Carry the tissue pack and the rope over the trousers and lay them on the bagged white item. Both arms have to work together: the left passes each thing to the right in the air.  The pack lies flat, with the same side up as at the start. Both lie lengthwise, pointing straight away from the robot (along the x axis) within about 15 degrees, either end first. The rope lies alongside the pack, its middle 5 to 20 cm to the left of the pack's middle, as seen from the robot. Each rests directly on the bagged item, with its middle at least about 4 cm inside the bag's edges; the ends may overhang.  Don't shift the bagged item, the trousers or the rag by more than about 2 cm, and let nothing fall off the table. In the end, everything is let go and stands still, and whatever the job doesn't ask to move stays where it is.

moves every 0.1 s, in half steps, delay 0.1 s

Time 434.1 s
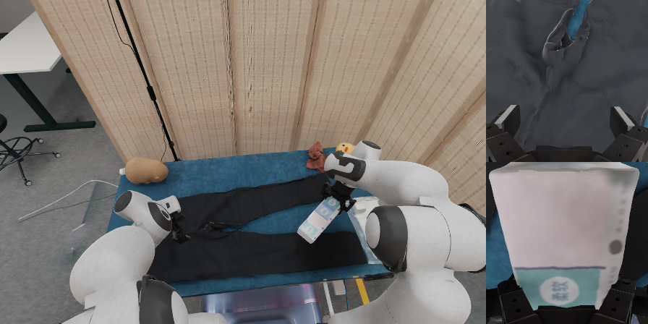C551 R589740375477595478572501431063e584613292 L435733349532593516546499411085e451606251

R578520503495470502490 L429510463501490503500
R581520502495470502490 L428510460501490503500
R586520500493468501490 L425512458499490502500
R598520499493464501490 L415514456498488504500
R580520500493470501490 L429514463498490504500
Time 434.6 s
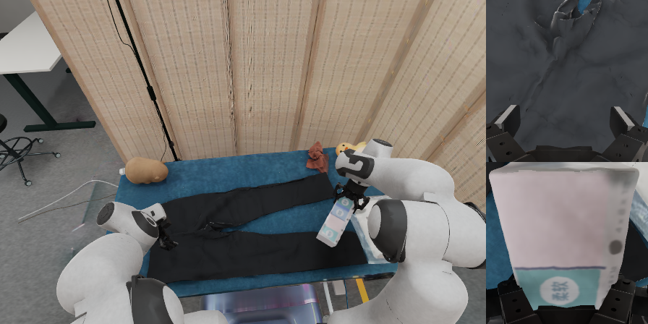C551 R604741375481595475582501443063e587615295 L422735344530593519554500416085e450606250

R583520501493468501490 L426516461498490504500
R588520501493466501490 L422520459498490504500
R597520501493462501490 L410524456496488503500
R580520500493470501490 L423524462496490503500
R584520500493470501490 L419528460495490502500
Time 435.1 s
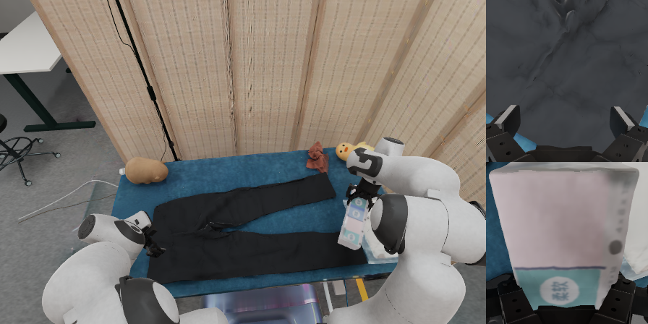C551 R619741375486595472590501457063e591617298 L410736338528593523561501421085e448606249

R589520499493468501490 L414530462494490504500
R599520500493462501490 L404530460494488504500
R581520501491470500490 L416526467494490504500
R584520500491470500490 L411526467493490501500
R589520499491466500490 L407526468493488501500
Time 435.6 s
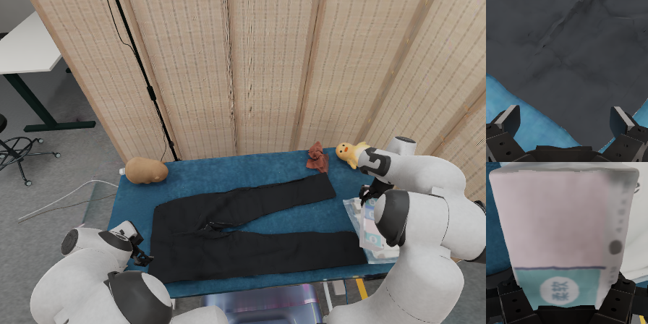C551 R634742375491595471596500471063e595620301 L399740331526593526568501427085e446606250

R598520499493462501490 L397528465495486502500
R580520498492470503490 L412524472496490500500
R585522498490468502490 L410526471496488500500
R591526498491466500490 L406528469496486498500
R599530500491460500490 L399530466496484498500
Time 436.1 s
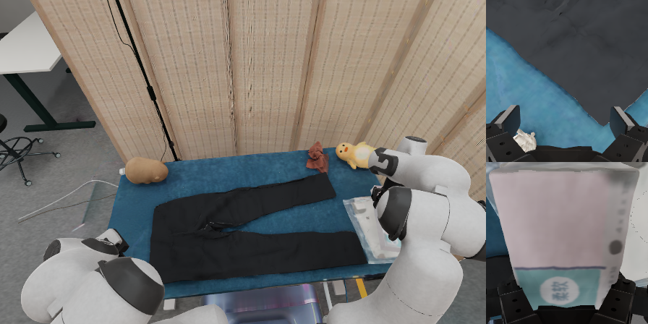C551 R648742375496595469599500486063e599623304 L386742325523594527574502432085e443607255

R577528501491468500490 L416526472496490498500
R570540502493474501490 L415526469495488497500
R564550501493476501490 L412526470495488496500
R567560503494476499490 L403526466497486496500
R554554503494480499490 L421522472497490496500
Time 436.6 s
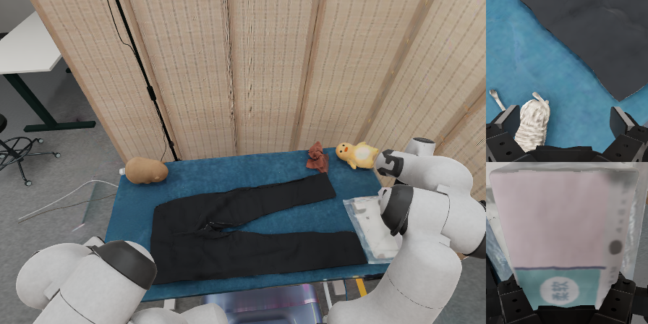C551 R660745375500595468600500500063e603627307 L373745319519594529580502440085e439608262

R545564503494484499490 L416526467497490496500
R536572504494488499490 L413526468497488496500
R531576504496488500490 L408526466497486496500
R528568502496490500490 L421524472497490496500
R525564503496490500490 L428524475498492495500
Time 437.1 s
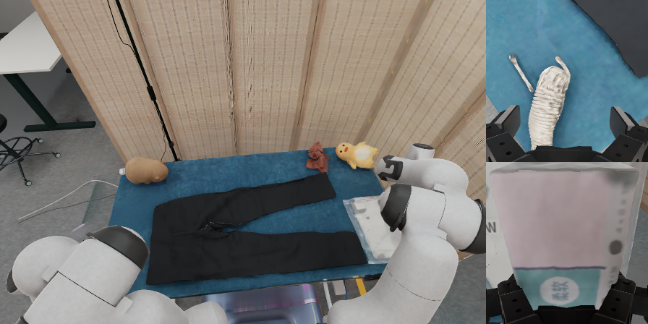C551 R665754375501595467600500503063e606632311 L360747313516594530585502447085e434610270

R521556503496490500490 L436524481498492495500
R518550504496490500490 L440522483500494496500
R516546503497490501490 L444520483499494497500
R516542503497490501490 L452518484
R515540500497490501490 L458516487499496497500
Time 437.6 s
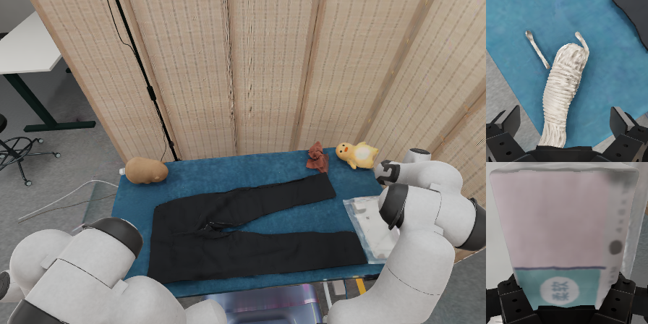C551 R667761375502594467600499504063e608636314 L351750310515594530588501452085e429612275

R515538500496492503490 L462514491
R514536502496492503490 L464514492502498496500
R514536502496492503490 L464514492
R512536503497490501490 L465514490502498496500
R510534502497490501490 L468514492
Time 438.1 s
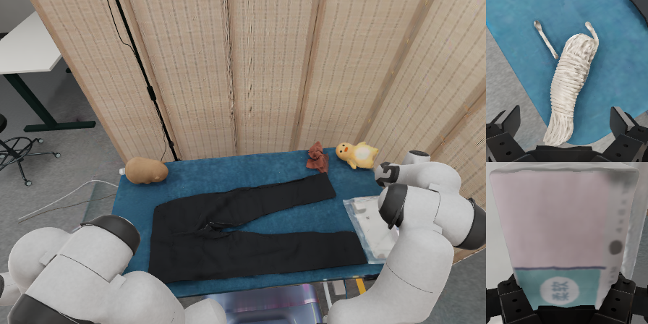C551 R668764375502594467600499503063e608637315 L347750308514594530589501454085e427614277

R510530502496490503490 L476512495
R508526502496490503490 L480512500
R510522502496492503490 L482510500
R509522500496492503490 L482510500
R509522500496492503490 L482510500
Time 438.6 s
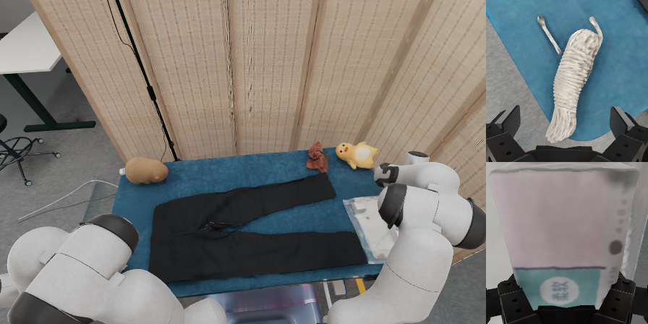C551 R668765375502594467600499504063e609638316 L346751307514594530589501455085e426614278

R507520499497492501490 L483510499
R506516501 L488510497
R504508500 L494506499
hold
hold
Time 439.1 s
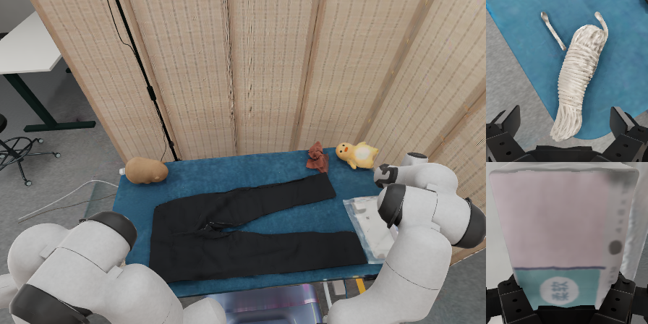C551 R669767376502594466600500508063e609640317 L343752307516594530589500454085e424616281

L504496502
L504494502
L504496502
L504496502
L504496502
L504496502
L504496502
L504496502
R498500499500502500522 L504504497500508500500
R498500499500502500522 L503510493500516500500
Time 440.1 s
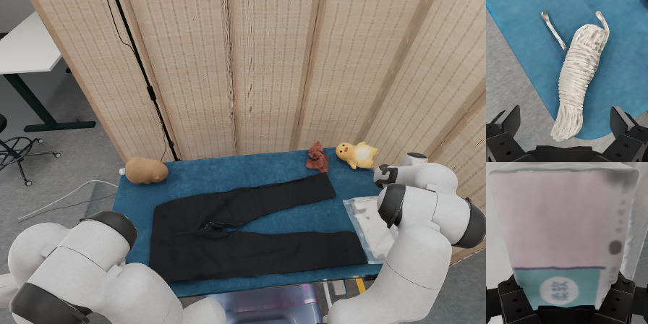C551 R669768375503594466600500508063e610640317 L343753307516594530589500454085e423616281

R498500499500502500522 L501518489500522500500
R498500499500502500517 L498526486498524499500
R498474510500502500505 L494534484496526498500
R495450520 L492542483495528497500
R495422529 L491552487494524499500
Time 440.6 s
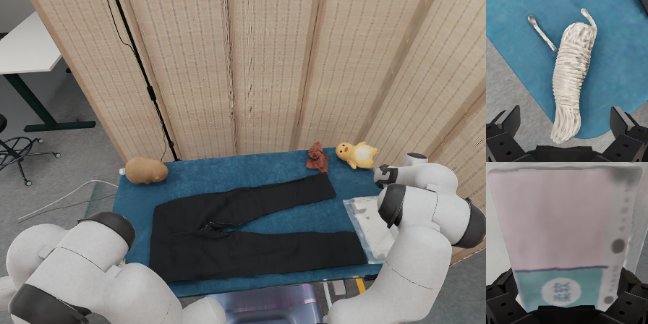C551 R670768376503594466600500508085e610640317 L345754306519593531582502443085e422617281

R491398533 L490560489492522498500
R487412523 L491552491492514498500
R473410516 L492554498495508497500
R461416508 L494554504495504497500
R454420505 L495554506
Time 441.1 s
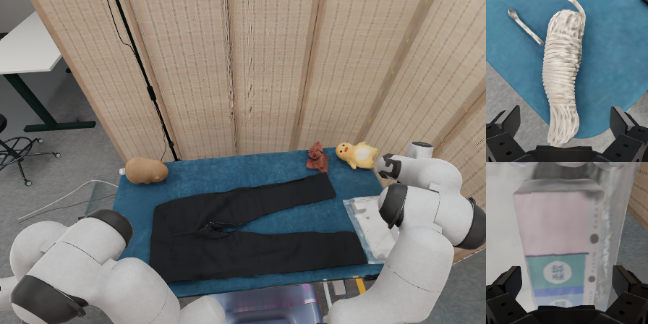C551 R670756381503594467600500508085e609638315 L345760305522593528576501435085e418620285

R460436501 L492544503
R459444498 L490542502
R461452493 L488538501
R460456490 L489538499
R461458488 L487536499
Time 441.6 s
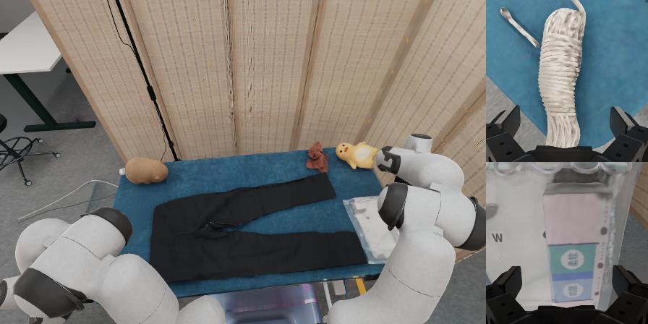C551 R666748384503594467600500508085e606634313 L347765307524593528576500435085e416623288

R462460487 L487534499496500505500
R463462485 L487534499496500505500
R464464483 L487532499494500504500
R464464483 L488532497495500502500
R463464480 L488532497
